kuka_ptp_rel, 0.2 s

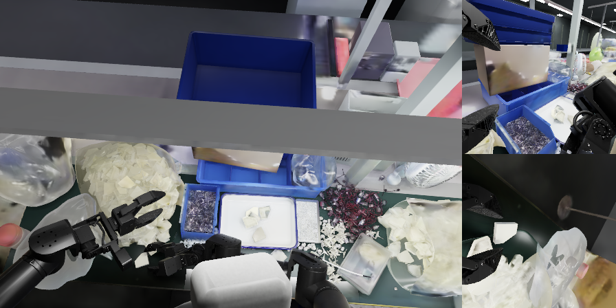R joints -36 -5 87 -82 2 15 23, 229 309 28, -4 82 -56, 88 29 36, 55. L joints 85 74 59 -124 -27 -25 7, 375 225 279, 58 -74 -32, -25 22 -94, 92. Camera 72 14 1265, 44 2 -90, 7 -100 1

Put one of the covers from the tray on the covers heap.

R: PTP_REL {A1 -0.09, A2 -0.04, A3 0.06, A4 -0.10, A5 0.27, A6 0.01, A7 -0.15}
R: GRIP(61.2)
